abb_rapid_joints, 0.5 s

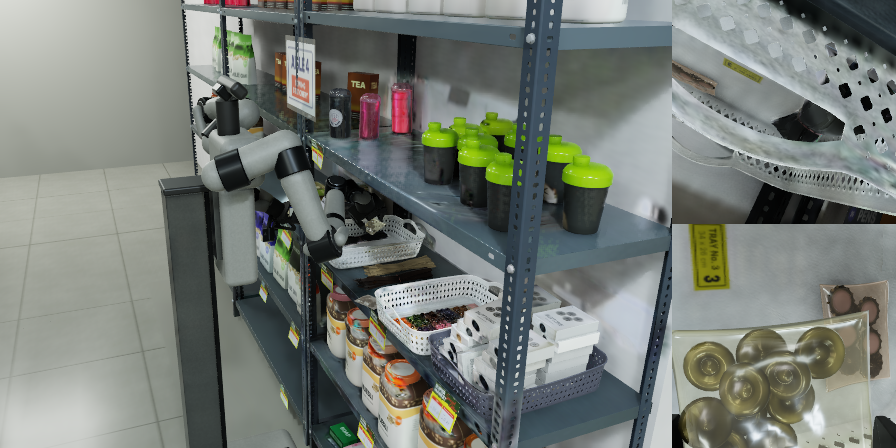R joints -18 20 -54 -125 -59 57 -67, 448 81 125, 42 38 -82, 89 0 46, 58. L joints -40 89 -119 -141 -118 49 -40, 237 172 116, 78 -3 -63, -30 86 -41, 89. Camera -354 -1634 815, 35 87 -34, 93 -37 0
T_ROB_R: MoveAbsJ [-18.2,20.1,-54.4,-124.6,-58.8,57.0,-66.6], vmax, fine, tool0;
T_ROB_R: g_MoveTo 58.2;
T_ROB_L: MoveAbsJ [-40.2,89.2,-118.5,-141.0,-118.2,49.1,-40.4], vmax, fine, tool0;
T_ROB_L: g_MoveTo 89.2;

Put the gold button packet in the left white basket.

T_ROB_R: MoveAbsJ [-18.4,11.4,-51.7,-110.9,-51.8,57.0,-75.3], vmax, fine, tool0;
T_ROB_R: g_MoveTo 36.6;
